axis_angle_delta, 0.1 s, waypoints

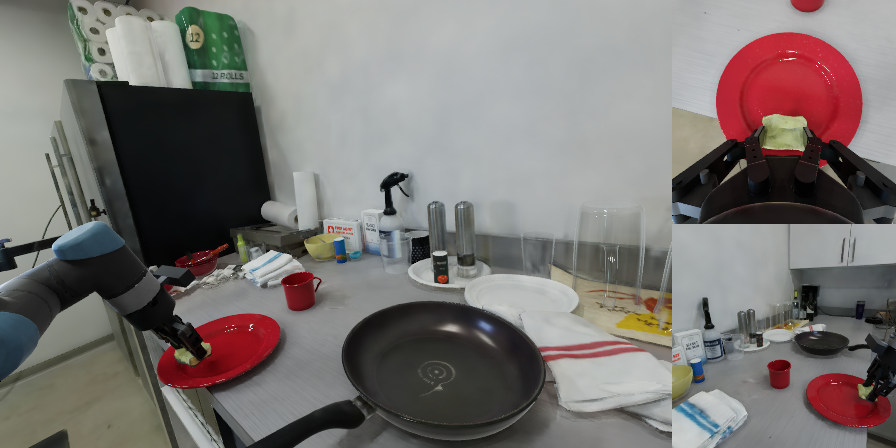R 401 91 54, 36 10 -93, 26 -97 -1, 53. Camera 272 -533 392, 66 71 -22, 70 -70 -14

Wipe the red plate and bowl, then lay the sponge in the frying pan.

position: 1.3 2.7 6.4; rotation: -0.66 -0.71 -0.23 0.4; gripper: 1.3
